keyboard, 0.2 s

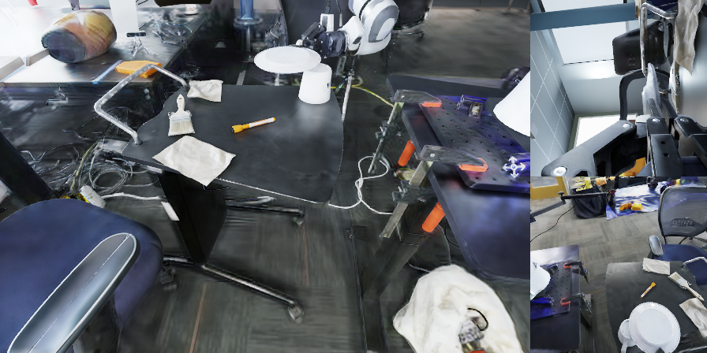R 87 269 847, -93 -4 -36, 0 99 -11, 5. Camera 377, 0 70 72, 100 1 0

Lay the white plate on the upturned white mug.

> d33 f9 s8 q4 x5
